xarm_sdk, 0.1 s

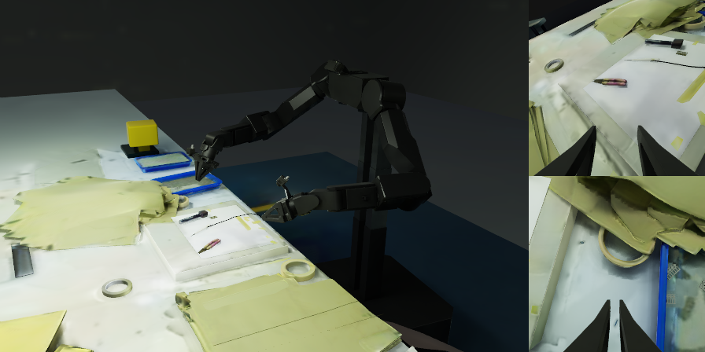R 584 -219 107, 49 18 -86, 34 -94 0, 9. L 485 314 149, 77 -48 -42, -60 -78 -20, 40. Camera 1006 1677 819, -33 -88 -34, -94 35 0
right.set_servo_cartesian([584.3, -219.4, 107.4, 180.0, -31.2, 20.1])
right.set_gripper_position(74)
left.set_servo_cartesian([484.7, 314.1, 149.4, -154.3, -62.4, -60.7])
left.set_gripper_position(340)

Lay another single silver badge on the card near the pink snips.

right.set_servo_cartesian([581.9, -265.0, 101.6, 179.9, -31.7, 19.3])
right.set_gripper_position(73)
left.set_servo_cartesian([484.7, 314.1, 149.4, -154.3, -62.3, -60.7])
left.set_gripper_position(349)
